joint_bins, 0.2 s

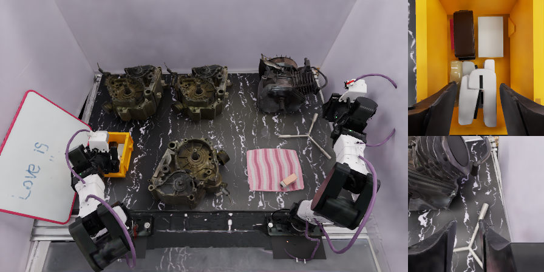R joints -29 77 49 8 -23 -5, 392 -453 203, 94 -9 -32, -10 -100 -1, 29. L joints 34 55 21 -13 26 26, 237 390 54, 76 -2 -65, -2 -100 0, 53. Camera -183 18 949, 51 0 -86, 0 -100 0

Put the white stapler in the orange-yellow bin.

128 128 128 128 128 128 84 128 127 127 128 128 128 171
